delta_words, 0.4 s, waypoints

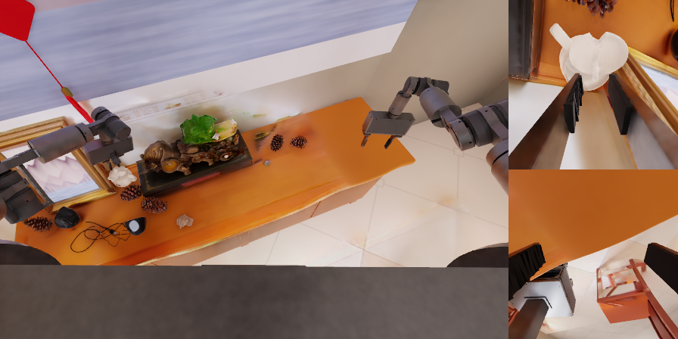R 537 868 638, -1 99 -13, 100 0 -7, 96. L -601 893 543, -30 95 -9, -70 -28 -66, 24. Base. Camera 1036, 0 86 51, 100 0 0

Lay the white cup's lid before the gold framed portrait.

R tipaway 0 L left 3 down 9 near 1 tipaway 0 close 6 B500500500
